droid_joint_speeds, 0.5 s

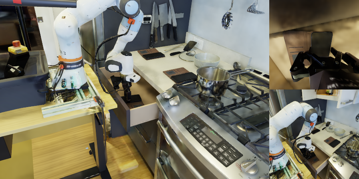R joints -13 57 13 -146 22 205 -17, 318 -9 -179, 0 2 -100, 18 98 2, 85. Camera -135 -1142 638, 35 78 -52, 91 -41 0

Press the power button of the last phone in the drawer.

[0.01, 0.00, -0.01, -0.01, 0.00, 0.01, 0.00, 0.00]
